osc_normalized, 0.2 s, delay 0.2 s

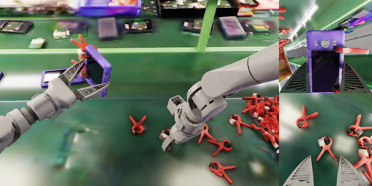R 473 -138 30, 18 10 -98, 46 -89 -1, 86. L 626 146 248, 71 -70 0, 67 68 30, 109. Camera 28 4 813, 67 -1 -75, -2 -100 0

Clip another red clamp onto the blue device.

[0.007, -0.005, -0.002, 0.006, -0.008, 0.013, -0.15, 0.000, 0.000, 0.000, 0.000, 0.000, 0.000, -0.16]
